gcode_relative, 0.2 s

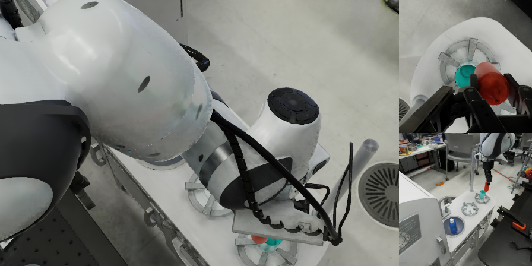R 582 -137 187, -10 -13 -99, -69 72 -2, 34. Camera 323 -274 1052, 29 37 -88, 79 -61 0

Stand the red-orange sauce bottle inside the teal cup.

G91 G1 X10.2 Y-0.9 Z4.4 A0.3 B0.0 C0.1 S0.0
